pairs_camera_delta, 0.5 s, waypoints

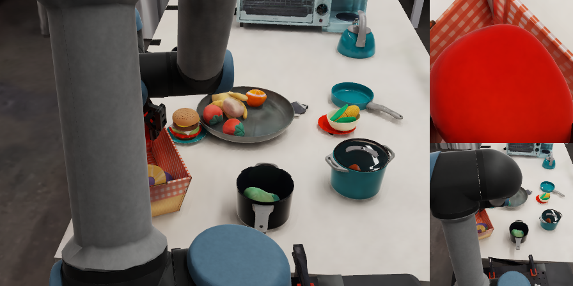R -166 -31 1130, 0 63 78, 91 32 -26, 70. Camera 737, 0 -82 -57

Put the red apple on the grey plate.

position x=+108 y=-80 z=+20 rotation rx=+0.3 ry=-8.2 rz=-4.9 grip=-40
